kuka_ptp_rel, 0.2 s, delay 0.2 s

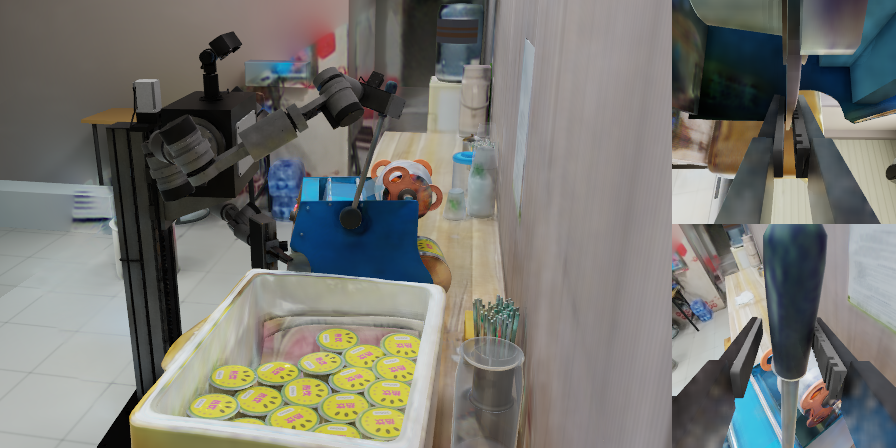R joints 18 32 11 -76 147 67 -34, 469 -262 601, 31 90 -30, 89 -39 -24, 30. L joints -49 -104 153 -105 -104 -4 57, 223 -150 165, 66 -75 0, 0 0 100, 5. Camera 519 -1777 870, -10 93 -34, 99 10 0

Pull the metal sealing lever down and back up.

R: PTP_REL {A1 -1.70, A2 -3.35, A3 1.50, A4 0.85, A5 3.62, A6 5.46, A7 -6.64}
R: GRIP(81.3)
L: PTP_REL {A1 1.25, A2 2.45, A3 2.18, A4 -0.75, A5 -0.17, A6 0.41, A7 0.60}
L: GRIP(0.0)
